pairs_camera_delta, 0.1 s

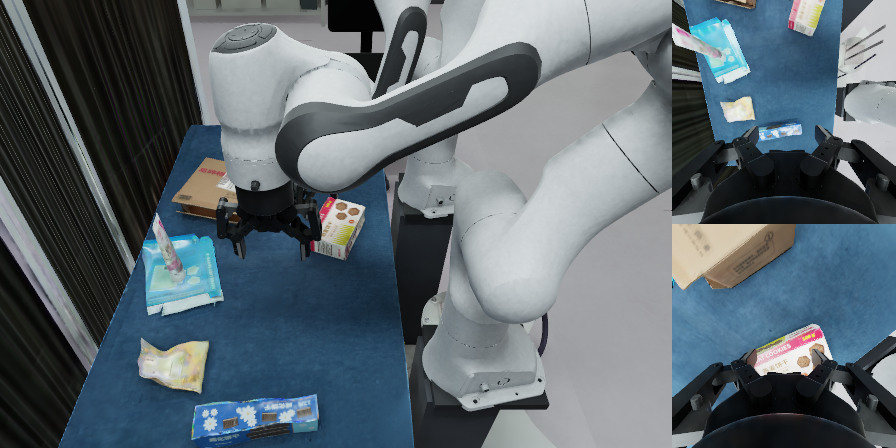R -38 -47 1150, 1 73 69, 73 -47 50, 85. L -94 43 733, 0 72 69, 100 2 -3, 85. Camera 847, 0 -72 -69

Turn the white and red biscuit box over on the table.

R: position x=+0 y=+8 z=+6 rotation rx=+0.1 ry=-9.2 rz=-8.6
